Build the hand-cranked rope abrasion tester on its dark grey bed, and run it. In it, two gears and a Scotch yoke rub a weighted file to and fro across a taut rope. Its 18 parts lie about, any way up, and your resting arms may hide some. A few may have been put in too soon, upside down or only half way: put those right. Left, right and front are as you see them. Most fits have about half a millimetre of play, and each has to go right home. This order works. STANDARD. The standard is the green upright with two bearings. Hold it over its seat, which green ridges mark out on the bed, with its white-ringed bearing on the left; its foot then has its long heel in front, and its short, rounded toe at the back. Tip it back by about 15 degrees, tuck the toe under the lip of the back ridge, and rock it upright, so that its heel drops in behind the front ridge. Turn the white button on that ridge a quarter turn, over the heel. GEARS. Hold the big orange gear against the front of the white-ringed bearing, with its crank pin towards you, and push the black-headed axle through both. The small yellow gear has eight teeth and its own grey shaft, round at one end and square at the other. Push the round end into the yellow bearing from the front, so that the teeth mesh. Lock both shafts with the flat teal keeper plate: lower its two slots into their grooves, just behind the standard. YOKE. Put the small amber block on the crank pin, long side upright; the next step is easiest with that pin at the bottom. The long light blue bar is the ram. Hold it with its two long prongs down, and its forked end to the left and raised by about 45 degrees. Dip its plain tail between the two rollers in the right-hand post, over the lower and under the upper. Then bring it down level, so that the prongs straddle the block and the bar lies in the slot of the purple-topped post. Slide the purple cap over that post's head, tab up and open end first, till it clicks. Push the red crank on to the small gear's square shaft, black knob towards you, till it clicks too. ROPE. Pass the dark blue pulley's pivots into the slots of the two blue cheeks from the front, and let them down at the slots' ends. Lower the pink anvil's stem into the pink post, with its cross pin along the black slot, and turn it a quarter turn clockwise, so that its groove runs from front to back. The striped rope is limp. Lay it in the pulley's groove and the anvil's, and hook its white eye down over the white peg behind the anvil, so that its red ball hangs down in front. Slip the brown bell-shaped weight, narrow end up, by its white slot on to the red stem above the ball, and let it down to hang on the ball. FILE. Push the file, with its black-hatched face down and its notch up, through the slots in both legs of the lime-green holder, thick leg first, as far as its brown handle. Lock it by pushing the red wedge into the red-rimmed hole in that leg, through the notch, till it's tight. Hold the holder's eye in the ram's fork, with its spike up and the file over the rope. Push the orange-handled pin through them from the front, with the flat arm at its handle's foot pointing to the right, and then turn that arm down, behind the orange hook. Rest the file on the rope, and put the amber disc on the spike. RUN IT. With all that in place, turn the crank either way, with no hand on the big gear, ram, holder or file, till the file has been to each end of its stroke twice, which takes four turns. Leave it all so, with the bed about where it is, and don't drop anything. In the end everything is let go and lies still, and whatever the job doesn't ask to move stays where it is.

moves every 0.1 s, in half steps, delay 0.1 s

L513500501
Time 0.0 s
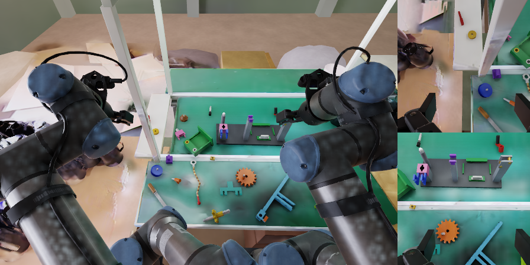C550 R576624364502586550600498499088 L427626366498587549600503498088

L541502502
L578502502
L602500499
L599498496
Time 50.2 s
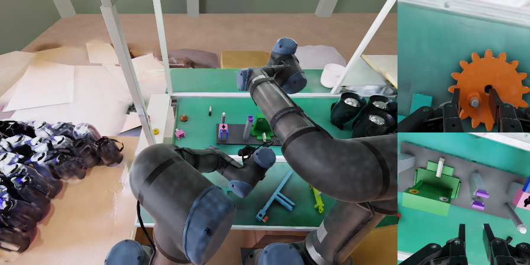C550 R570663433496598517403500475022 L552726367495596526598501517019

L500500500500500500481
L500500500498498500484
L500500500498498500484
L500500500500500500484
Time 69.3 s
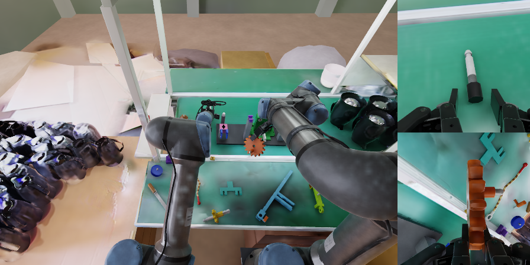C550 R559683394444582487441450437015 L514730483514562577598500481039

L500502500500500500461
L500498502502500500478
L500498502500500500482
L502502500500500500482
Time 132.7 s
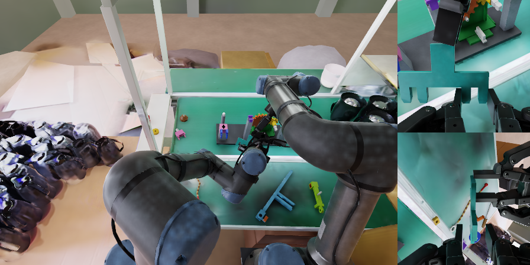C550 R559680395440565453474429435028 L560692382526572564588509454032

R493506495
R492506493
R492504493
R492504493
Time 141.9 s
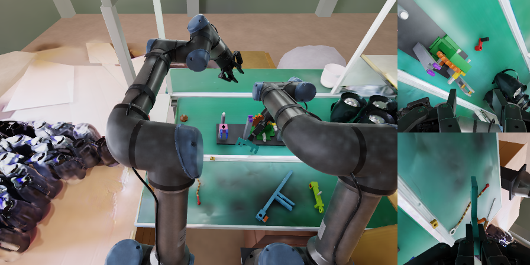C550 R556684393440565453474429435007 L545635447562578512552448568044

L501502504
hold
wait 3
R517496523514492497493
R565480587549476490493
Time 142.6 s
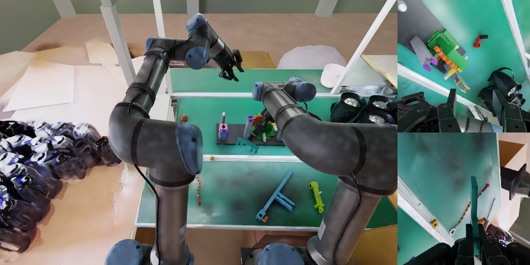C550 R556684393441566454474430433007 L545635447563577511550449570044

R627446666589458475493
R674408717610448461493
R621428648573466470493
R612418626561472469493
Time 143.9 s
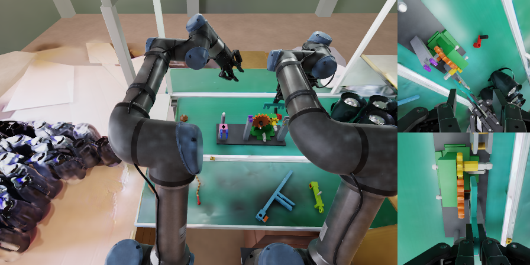C550 R591671443475597501496500400007 L545635447563577511550449570044

R501640604
R499578555
R499524515
hold
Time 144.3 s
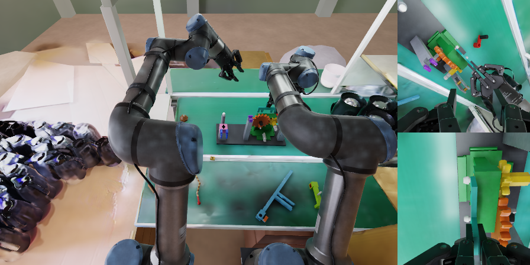C550 R591685453475597501496500400007 L545635447563577511550449570044

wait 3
R500504500
R500506500
R502508500500498502493
R502508500
R502508500
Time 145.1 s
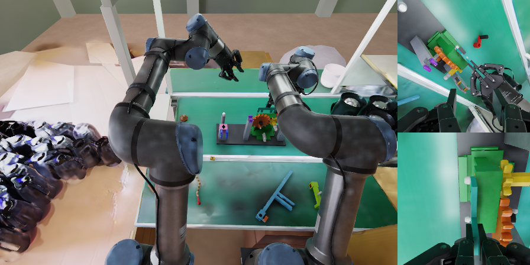C550 R591686453474597502496501400007 L545635447563577511550449570044

R504504499
R502506498
R502506498
R502508498
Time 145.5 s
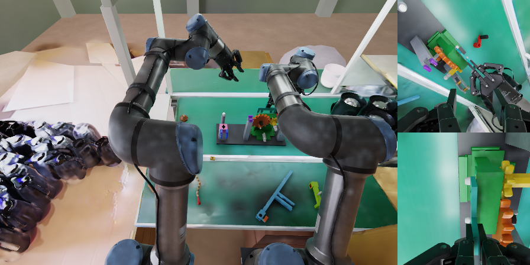C550 R591687453474597502496501400007 L545635447563577511550449570044

R502506500
R502508500
R502508500
R502508498
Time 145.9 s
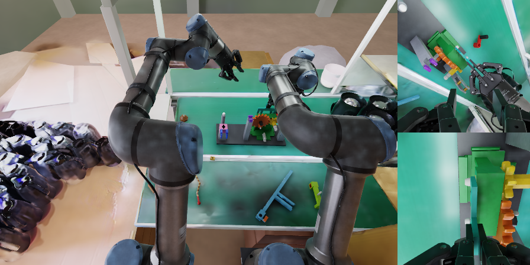C550 R591687453474597502496501400007 L545635447563577511550449570044

R502508498
R502508498
R502506500
R502508500
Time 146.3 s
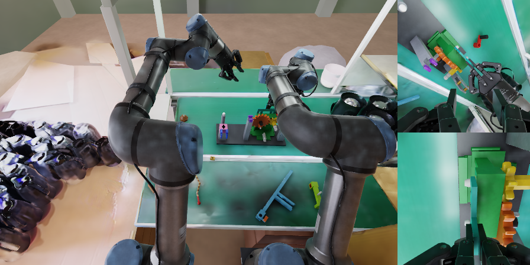C550 R591688453474597502496501400007 L545635447563577511550449570044

R502508500
R502508500
R502508498
R502508498
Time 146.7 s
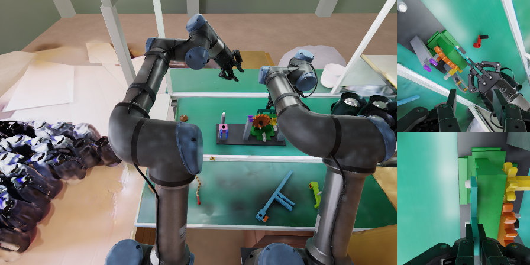C550 R591689453474597502496501400007 L545635447563577511550449570044

R502508498
R502506500
R502508500
R502508500
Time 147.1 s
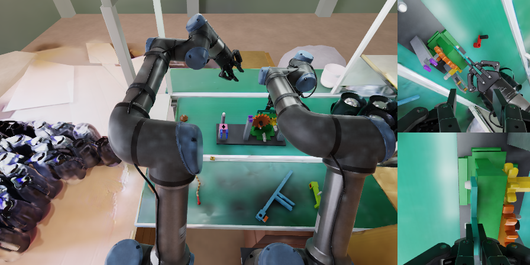C550 R591690453474597502496501400007 L545635447563577511550449570044

R502508498
R502508498
R502508498
R502506500
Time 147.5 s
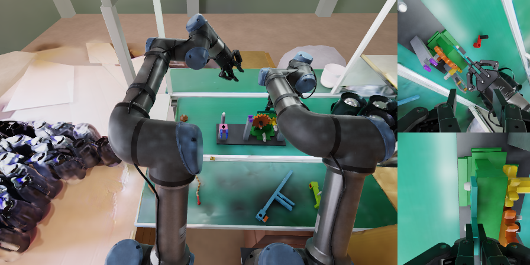C550 R591691453474597502496501400007 L545635447563577511550449570044

R502508500
R502508500
R502508500
R502508500
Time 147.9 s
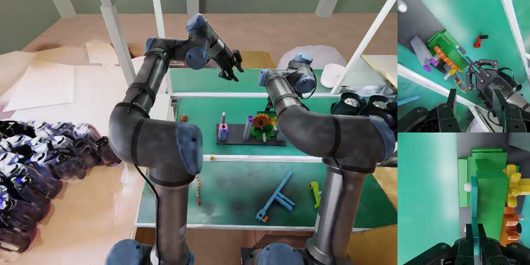C550 R591692453474597502496501400007 L545635447563577511550449570044

R502508500
R502508498
R502508498
R502508498
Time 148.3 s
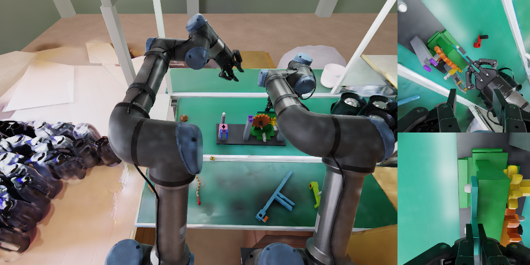C550 R591693453474597502496501400007 L545635447563577511550449570044

R502506500
R502508500
R502508500
R502508498
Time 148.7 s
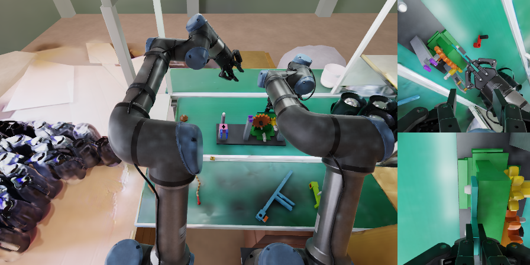C550 R591694453474597502496501400007 L545635447563577511550449570044

R502506498
R502504498
hold
hold
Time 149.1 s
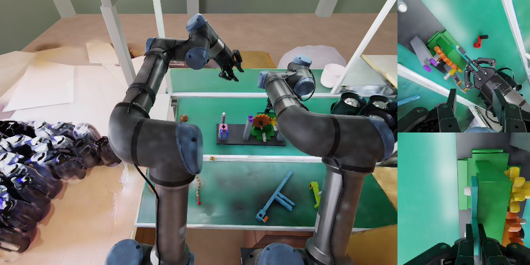C550 R591695453474597502496501400007 L545635447563577511550449570044

hold
R500500500498500500522
R500500500498500500522
R500500500498500500522
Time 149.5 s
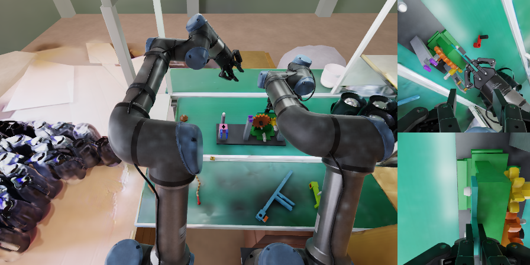C550 R591695453474597501496500400023 L545635447563577511550449570044

R500500500500500500512
hold
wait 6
R504482501
R510464500
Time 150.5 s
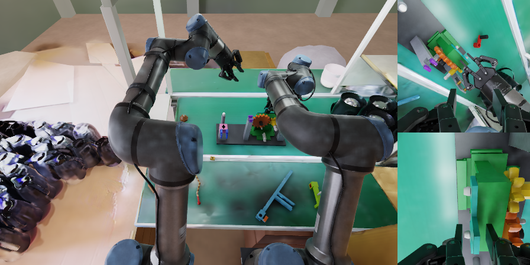C550 R591694453474597501496500400029 L545635447563577511550449570044

R516438501
R520422500
R514442499
R508474498
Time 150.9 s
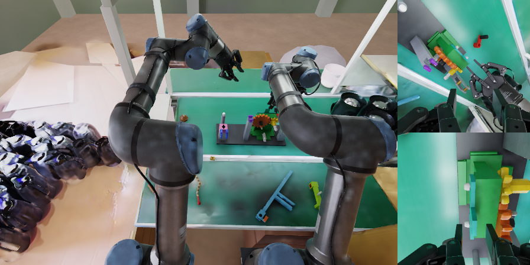C550 R594683453474597501496500400029 L545635447563577511550449570044

hold
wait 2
R499492486499500506500
R492472453498498521500
R484444411498496539500
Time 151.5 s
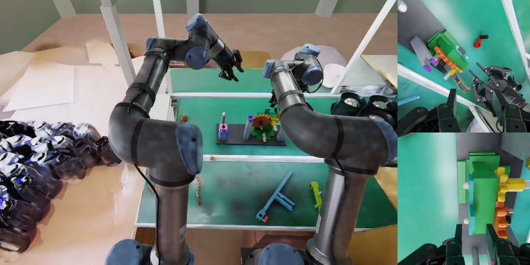C550 R594680448467594500497499400029 L545635447563577511550449570044

R477422390500496551500
R479418398504498550500
R483438430505500536500
R493468465504500518500
